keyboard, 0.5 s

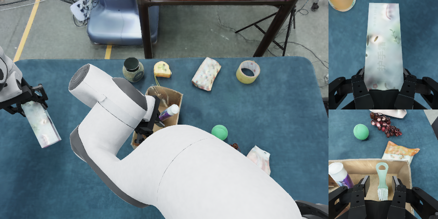R -22 684 212, 49 86 -10, -23 1 -97, 41. L -460 711 301, 4 98 -20, -86 -7 -50, 55. Camera 867, 0 92 39, 100 0 0

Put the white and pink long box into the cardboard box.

R> d17 r58 s4 j3 z40 L> d76 r66 s6 i5 q9 j10 x1
